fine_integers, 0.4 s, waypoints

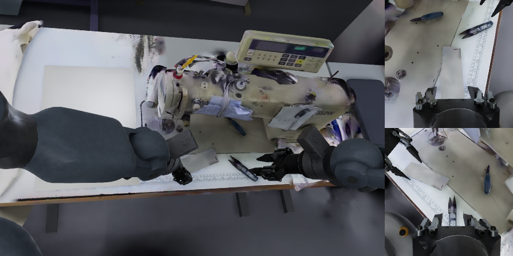R 382 -202 73, 28 28 -92, 70 -71 0, 42. L 407 -16 9, 17 -48 -86, -94 -33 0, 66. Camera 146 198 840, 40 -26 -88, -11 -96 24
38221,-20168,7320,-27092,-11159,-5679,4222,40653,-1570,949,22576,-16028,6189,6626

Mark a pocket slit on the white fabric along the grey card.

38204,-20143,7315,-27113,-11023,-5781,4390,40612,-1443,1160,22603,-16057,6128,6322
